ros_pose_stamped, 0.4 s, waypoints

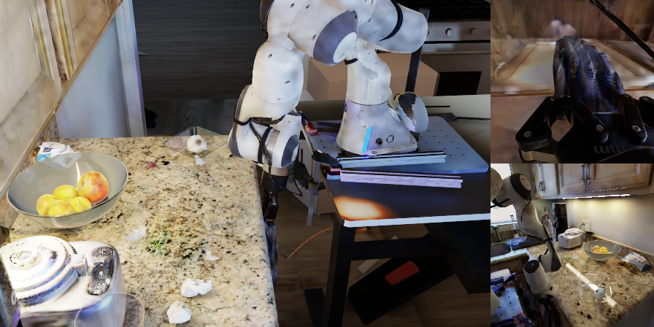R 270 26 -133, 17 7 -98, 4 100 8, 56. Camera 468 1233 796, -10 -85 -51, -99 11 0
pose: {position: {x: 0.2701, y: 0.0263, z: -0.1332}, orientation: {x: 0.025, y: 0.996, z: 0.036, w: 0.084}}
gripper: {position: 0.0563}

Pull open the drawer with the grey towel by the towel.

pose: {position: {x: 0.2326, y: 0.0288, z: -0.1060}, orientation: {x: 0.025, y: 0.998, z: 0.035, w: -0.036}}
gripper: {position: 0.0163}
